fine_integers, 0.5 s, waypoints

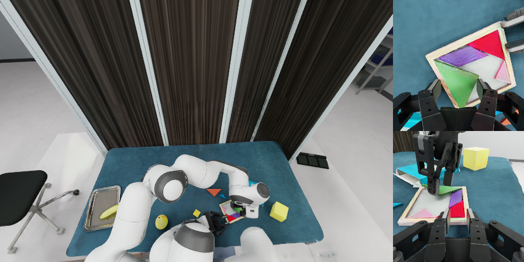R 242 -181 25, 30 -89 -35, -95 -32 0, 26. L 313 -267 28, 12 16 -98, 5 98 17, 55. Camera -47 -15 1090, 69 -1 -72, -2 -100 -1
24221,-18054,2474,17463,-12505,12092,2603,31324,-26727,2822,940,30183,2504,5469

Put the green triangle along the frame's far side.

24044,-16451,-125,18190,-12843,11638,2592,30913,-27320,3622,770,30144,3362,5547
